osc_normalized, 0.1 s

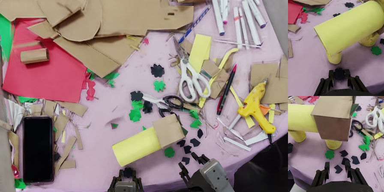R 194 -77 54, 75 34 -57, 41 -91 0, 34. L 199 81 25, 79 -22 -57, -27 -96 0, 26. Camera 172 45 1039, 21 -5 -98, -22 -97 0

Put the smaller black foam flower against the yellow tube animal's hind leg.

[0.000, 0.000, 0.000, 0.000, 0.000, 0.000, 0.07, 0.011, -0.008, -0.012, 0.000, 0.000, 0.000, 0.47]
